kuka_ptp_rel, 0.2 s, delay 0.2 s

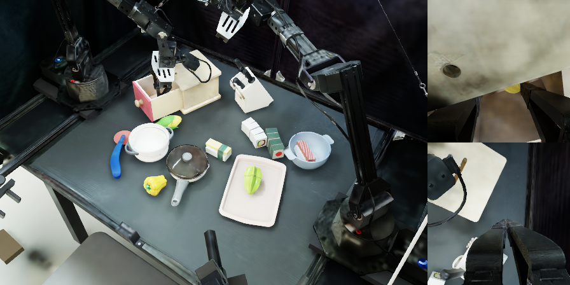R joints -26 34 -46 3 66 -36, 261 111 248, 20 54 -82, 95 10 29, 0. L joints 25 -4 41 -4 60 -21, 97 243 68, -11 9 -99, -66 -75 0, 40. Camera -605 -449 915, 55 37 -75, 57 -82 1

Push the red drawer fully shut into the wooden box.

L: PTP_REL {A1 0.20, A2 -1.12, A3 -0.96, A4 0.10, A5 1.94, A6 -0.47}
L: GRIP(40.2)
